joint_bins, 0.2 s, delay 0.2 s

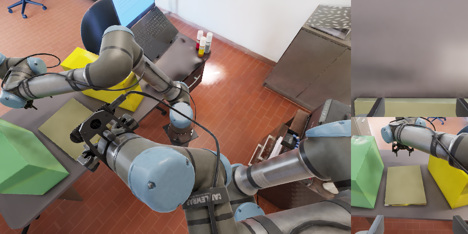R joints 70 -68 -99 -64 56 35, -317 157 454, -30 72 -62, 93 38 0, 88. L joints 65 -124 -67 -77 89 39, -604 700 90, -3 5 -100, 90 43 0, 88. Camera -232 -96 881, 23 41 -88, 87 -49 0

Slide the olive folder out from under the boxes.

128 131 108 155 128 139 255 128 126 123 135 128 128 255
